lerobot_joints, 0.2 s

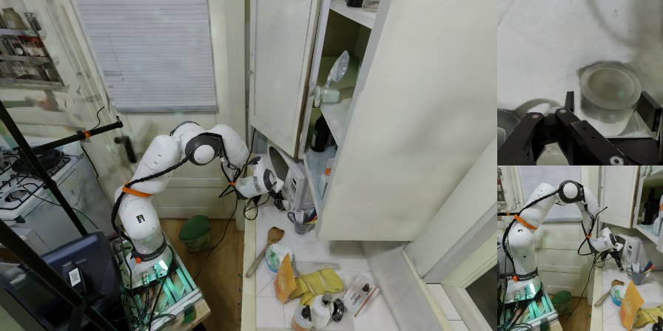R joints 0 36 -10 -113 -59 170 89, 664 -100 32, 36 -30 -88, 64 77 0, 65. Camera -10 -688 1025, 46 62 -63, 80 -60 0
{"j1.pos": -0.3, "j2.pos": 36.1, "j3.pos": -10.2, "j4.pos": -113.4, "j5.pos": -58.6, "j6.pos": 170.0, "j7.pos": 88.7, "grip.pos": 74}

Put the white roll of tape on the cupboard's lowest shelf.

{"j1.pos": -0.3, "j2.pos": 36.3, "j3.pos": -10.2, "j4.pos": -113.2, "j5.pos": -58.7, "j6.pos": 170.0, "j7.pos": 88.8, "grip.pos": 28}
